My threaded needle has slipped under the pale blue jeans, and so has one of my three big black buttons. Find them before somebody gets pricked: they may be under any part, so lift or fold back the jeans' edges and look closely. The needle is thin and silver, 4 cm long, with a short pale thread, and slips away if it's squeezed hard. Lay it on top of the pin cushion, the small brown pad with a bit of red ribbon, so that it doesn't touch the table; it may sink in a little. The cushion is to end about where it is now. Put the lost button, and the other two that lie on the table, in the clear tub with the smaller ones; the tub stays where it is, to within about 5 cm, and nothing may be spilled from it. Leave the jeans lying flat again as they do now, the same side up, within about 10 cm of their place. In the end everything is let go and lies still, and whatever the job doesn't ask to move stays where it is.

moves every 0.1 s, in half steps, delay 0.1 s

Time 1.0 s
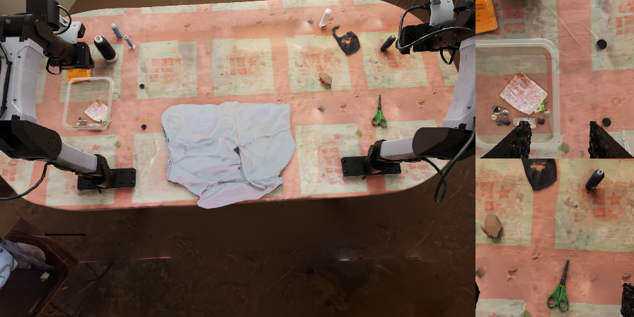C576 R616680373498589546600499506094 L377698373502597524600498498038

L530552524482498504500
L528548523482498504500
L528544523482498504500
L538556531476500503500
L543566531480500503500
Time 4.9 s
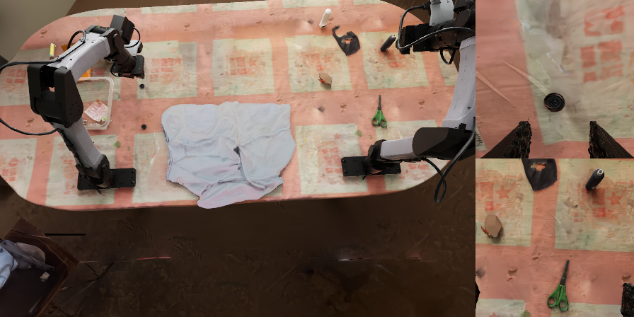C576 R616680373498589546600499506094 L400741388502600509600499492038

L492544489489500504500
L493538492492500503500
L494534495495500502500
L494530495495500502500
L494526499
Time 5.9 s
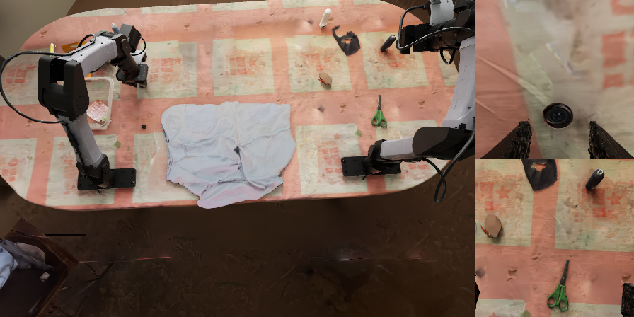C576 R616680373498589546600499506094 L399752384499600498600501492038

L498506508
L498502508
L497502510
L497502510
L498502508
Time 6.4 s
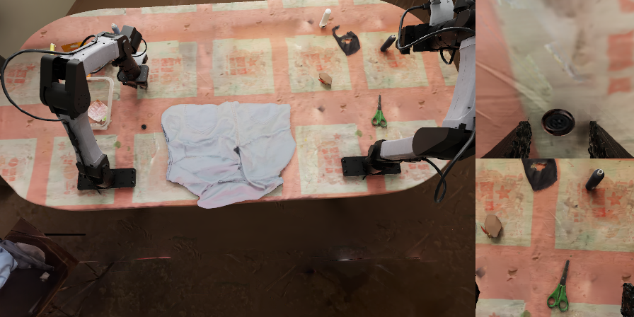C576 R616680373498589546600499506094 L399753384499600497600501492038

L500502504
hold
hold
hold
L497502496
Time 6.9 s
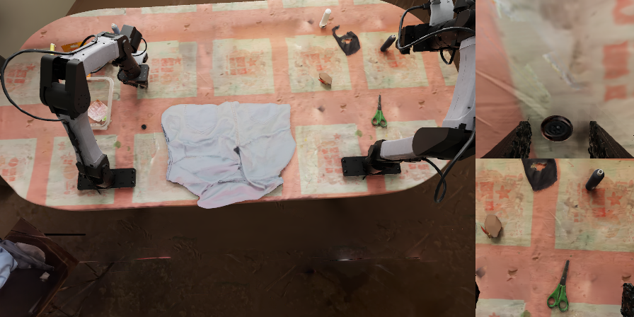C576 R616680373498589546600499506094 L399753385499600499600501491038

L497502496
hold
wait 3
L498502499
L498504499
L500504500
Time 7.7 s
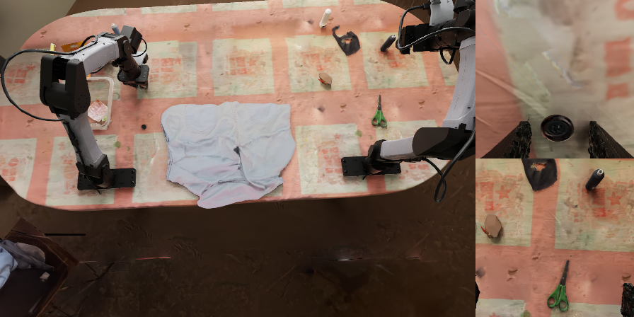C576 R616680373498589546600499506094 L399754385499600498600501491038

hold
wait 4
L499502502500498500495
L499502502500498500495
L500502500500498500490
L497502501500498500490
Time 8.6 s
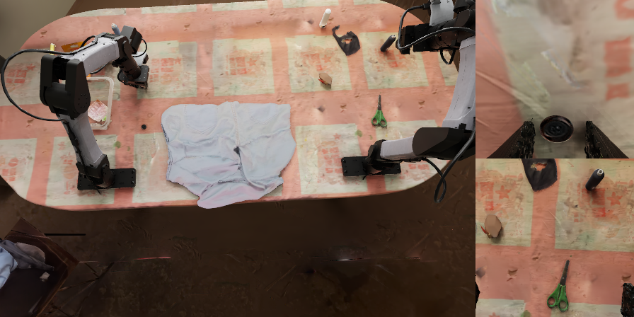C576 R616680373498589546600499506094 L399754385499600498600500491031

L497502501500498500490
L498502499500498500490
L498502499500500500490
L499502497498500499491
L499502497497500501495
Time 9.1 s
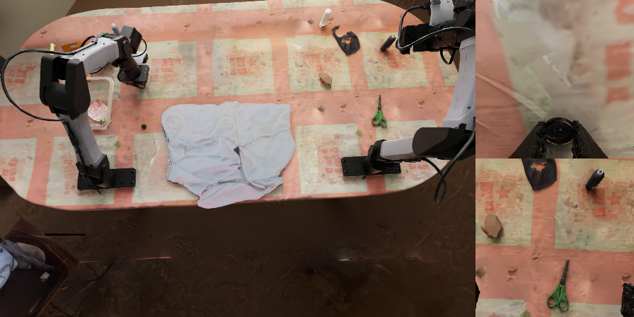C576 R616680373498589546600499506094 L399754385499600499600501491019

L499502497497500501495
L499502497498500499495
L499502497498500499505
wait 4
L495464497504496500500
L490428497510494498500
L485394495513490496500
L484360496521488495500
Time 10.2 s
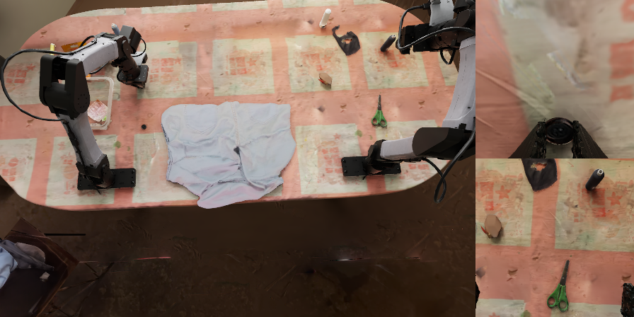C576 R616680373498589546600499506094 L398753385499600498600501492019

L479338498526488493500
L474336498529488492500
L454360493521488495500
L441386483511490496500
L446410482504494497500
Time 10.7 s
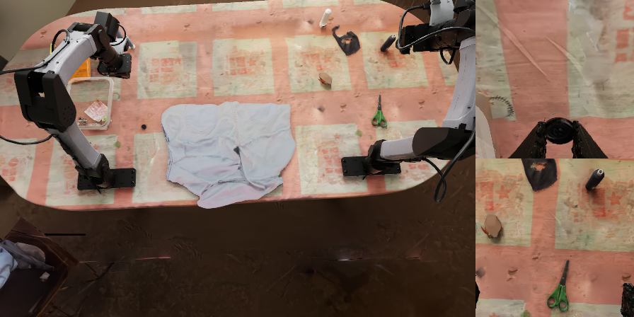C576 R616680373498589546600499506094 L390733385501600508600499501019

L442430477501498498500
L438438475501502498500
L440442476501502498500
L436444476503502499500
L436446481503504499500
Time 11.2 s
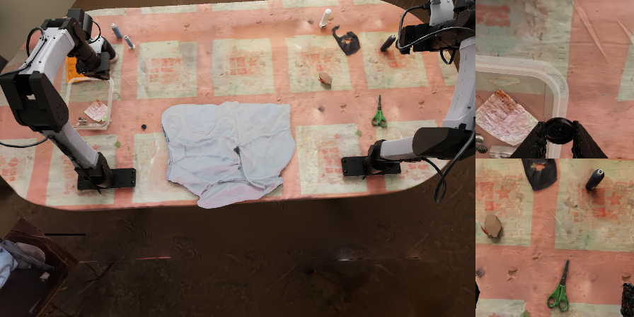C576 R616680373498589546600499506094 L374730381499600501600501509019

L440448481503506499500
L441466483503506499500
L446488484503506499500
L460494486502506501500
L474524489502508501500
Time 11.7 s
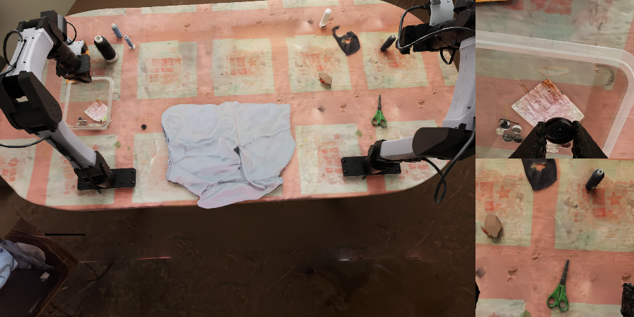C576 R616680373498589546600499506094 L359729377500600497599501513019

L488548496504508500500
L495544502506508501500
L497544514508508502500
L499538524513506502500
L500540522513506502500
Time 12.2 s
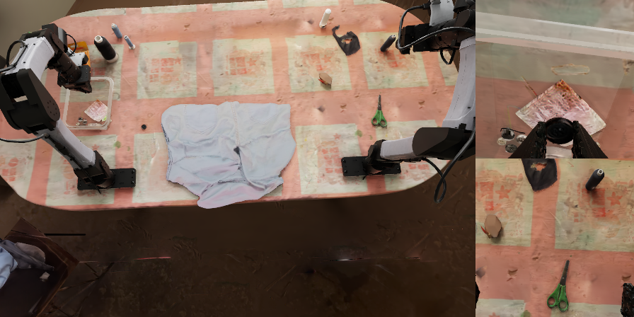C576 R616680373498589546600499506094 L356739373501600493599500512019

L501526521512506504500
L500518522513506502500
L500512522513504502500
L500514518510504503500
L502514514508504502500
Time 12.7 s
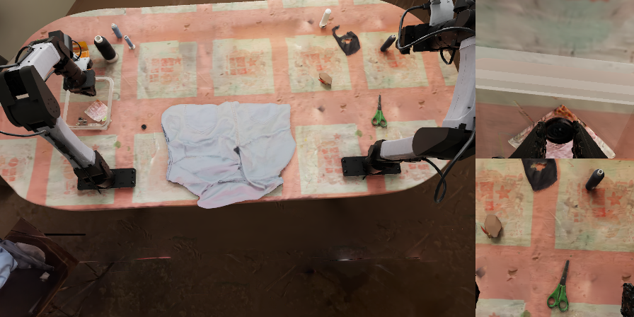C576 R616680373498589546600499506094 L356747374501600495599500511019

L502510514510504503500
L502508514510504503500
L502506514508504502500
L501506516508504502500
L502502514508504502500
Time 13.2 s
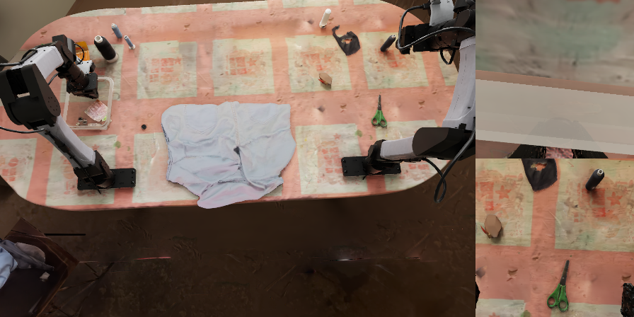C576 R616680373498589546600499506094 L356751374501600495599500511019

L503498513508504502500
L503492513508504502500
L503490513508504502500
L501490512506504501500
L502490510505504503500
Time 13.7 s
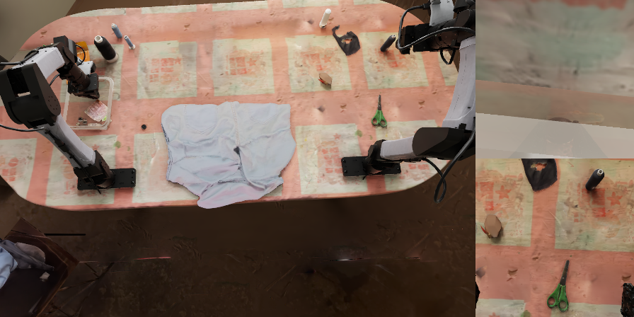C576 R616680373498589546600499506094 L356752374500600496599500511019

L502488510505504503500
L503490508505504503500
L503490508
L502490505
L501490503
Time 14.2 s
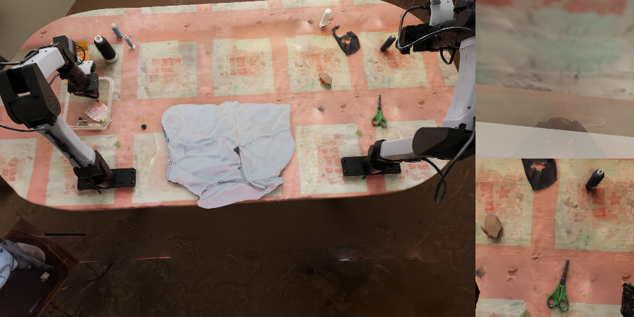C576 R616680373498589546600499506094 L356752375500600497599501510019

L501490503
L501490503
L501490503
L502492501
L502496501
hold
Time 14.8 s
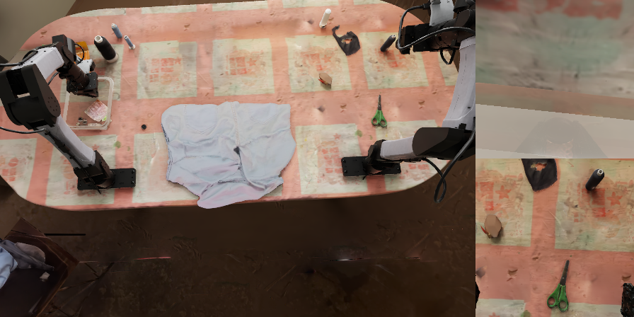C576 R616680373498589546600499506094 L356751376499600499599501510019

hold
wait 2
L501502498498500499520
L501502498498500499520
L501502498498500499512
hold
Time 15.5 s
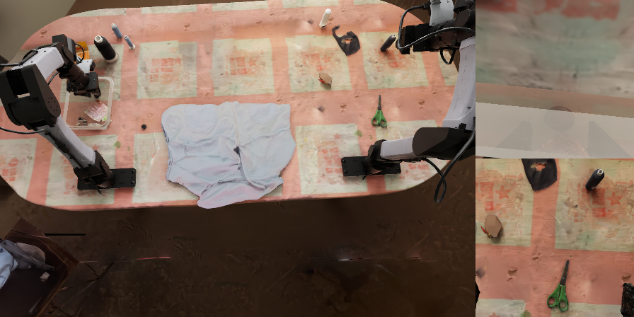C576 R616680373498589546600499506094 L356751376499600499600501510037

hold
hold
L501460498
L501420498
L502382501
L504358502
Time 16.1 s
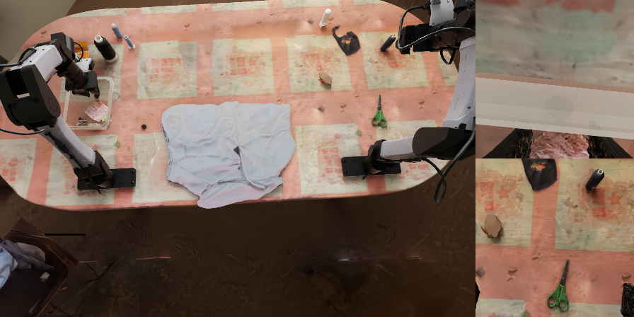C576 R616680373498589546600499506094 L356746376499600498600501510037

L528368476505504496500
L551388448504506493500
L572432429505510489500
L581464429511512488500
L583494430510512485500
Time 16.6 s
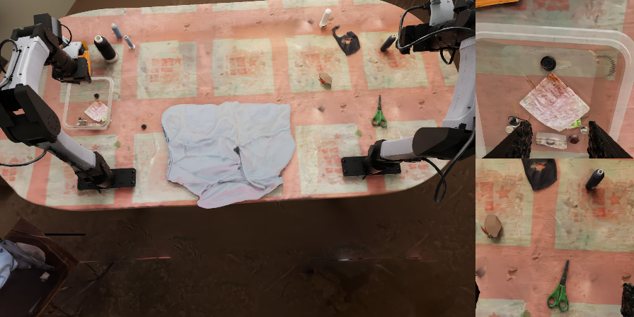C576 R616680373498589546600499506094 L363723371499600507600501503037

L581504442513510484500
L579502459519508485500
L579502468523508485500
L579500473526506484500
L581500474528506485500
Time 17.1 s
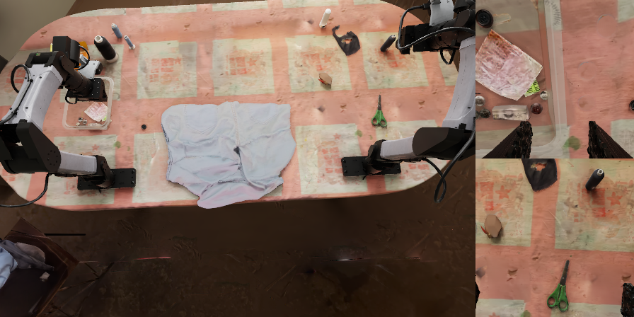C576 R616680373498589546600499506094 L378725356505599513599496490037

L581498474526504484500
L581500474527504482500
L580500476527504482500
L578502475525502481500
L572518483518500487500
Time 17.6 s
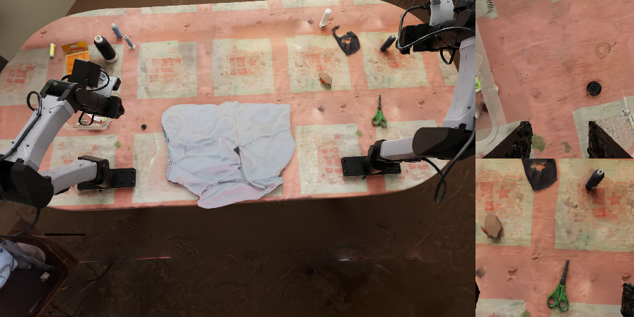C576 R616680373498589546600499506094 L394727345513596524597493477037

L560530492509496491500
L549538500505494496500
L532524512506490496500
L519528521503488499500
L510530525500486500500
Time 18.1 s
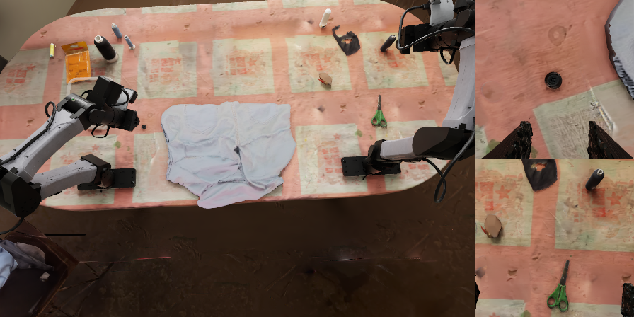C576 R616680373498589546600499506094 L402732340516596524596491472037

L506534523497490501500
L507530522497492501500
L507524522500492500500
L508522520500492500500
L506522519500492500500
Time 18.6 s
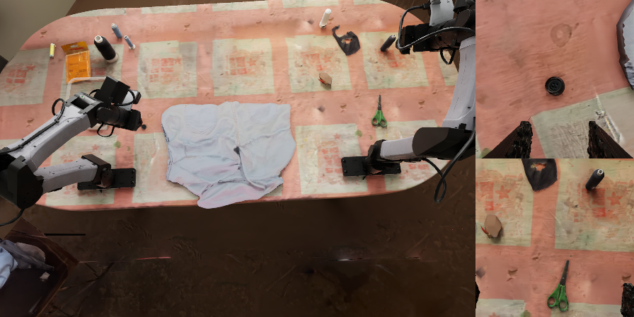C576 R616680373498589546600499506094 L402737341513597521596493475037

L507522517500494500500
L505522516499494502500
L503518515500494500500
L504512513501494498500
L504508513503494499500
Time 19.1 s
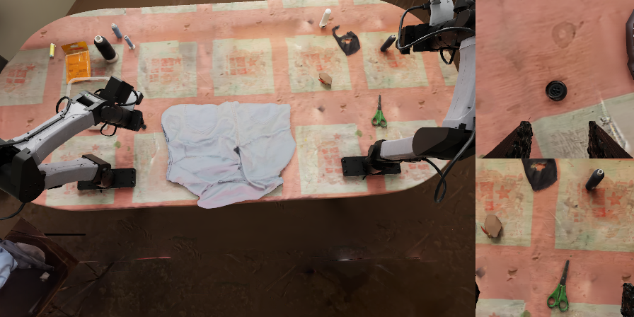C576 R616680373498589546600499506094 L403741342511598518597494475037

L504506513503494499500
L504506513503494499500
L504506513503494499500
L504504511503494499500
L503502508
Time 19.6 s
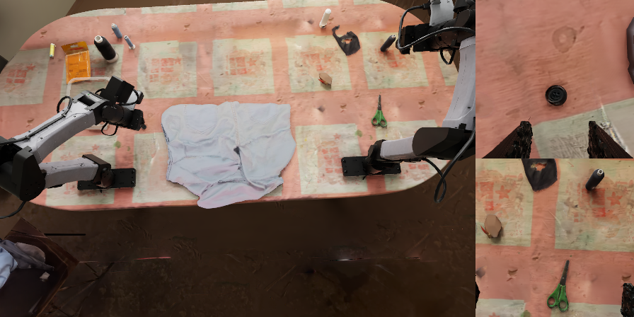C576 R616680373498589546600499506094 L403741343511598519597494477037

L501502503
hold
hold
hold
hold
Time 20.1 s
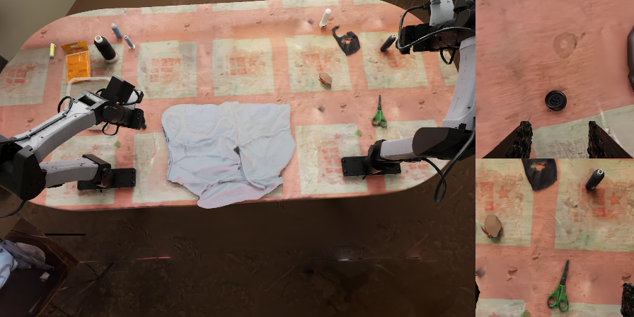C576 R616680373498589546600499506094 L403741343511597520597494478037

L499522497488502505500
L497538496481502511500
L497542496478500511500
L501530503485500508500
L504518509490500506500
L505512512491500504500
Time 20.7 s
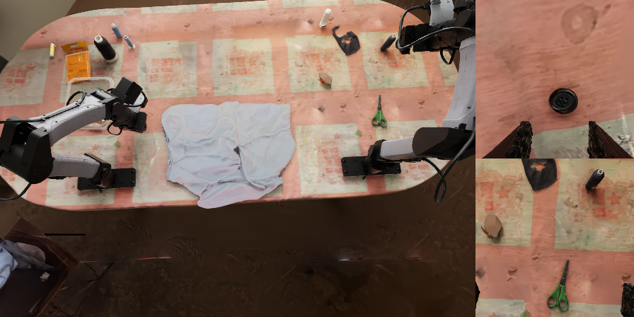C576 R616680373498589546600499506094 L402750341503600506598498479037

L506506514494500504500
L506504514495500502500
L506502514
L505502512496500503500
L505502512495500502500
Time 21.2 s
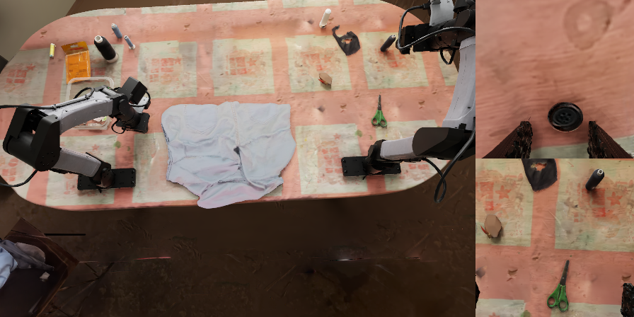C576 R616680373498589546600499506094 L402754341500600501598500479037

L504504509495500502500
L503504508
L503504508
L503504508
L504504506
L504504506
L503504508
L503504508
L503504508
L504504506
L504504506
L504504506
L503504508
L503504508
L504500511
L505494516
L506500519
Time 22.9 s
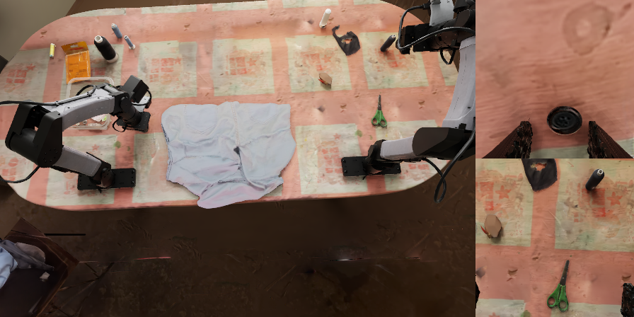C576 R616680373498589546600499506094 L402754341498600498598501479037

L507504522
L507504517
L505504516
L505504516
L505504516
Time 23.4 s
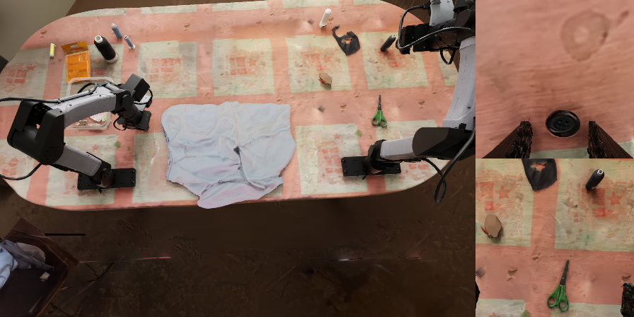C576 R616680373498589546600499506094 L402754342498600497598501479037

L505504516
L505504516
L505504516
L505504516
L505504516
L505504516
L505504516
L505504516
L505504516
L505504516
L505504516503502499495
L505502516503502499495
L505502516503502499490
L503502517503502499490
L501502516502500501490
L499502511502502501490
